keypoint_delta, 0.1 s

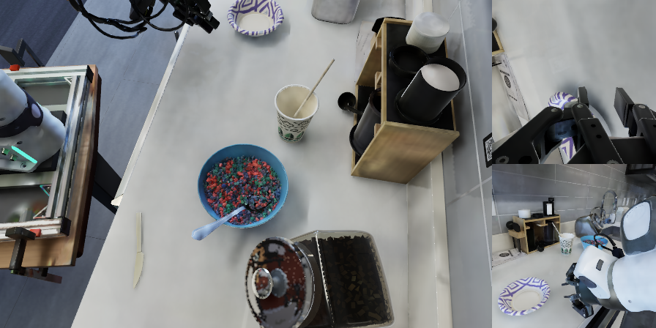R -97 598 694, 73 64 -24, -53 75 40, 33. Camera 651, -1 90 45, 100 1 0

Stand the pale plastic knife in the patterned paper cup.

R490501468487504479501495488
